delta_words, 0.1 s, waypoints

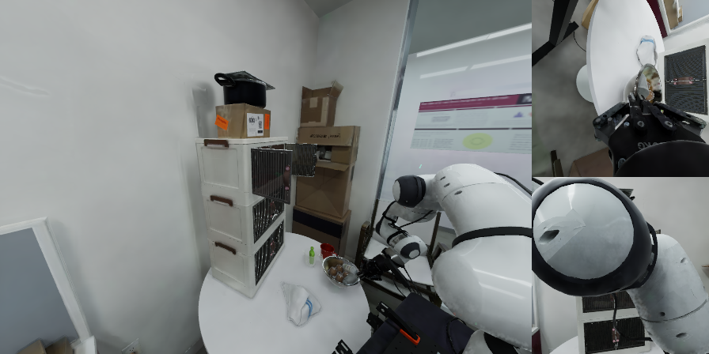R 487 736 652, -76 65 2, -61 -72 33, 9. Camera 831, 0 26 96, 100 2 0

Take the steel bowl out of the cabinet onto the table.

R down 28 away 2 ccw 1 tipleft 1 close 9
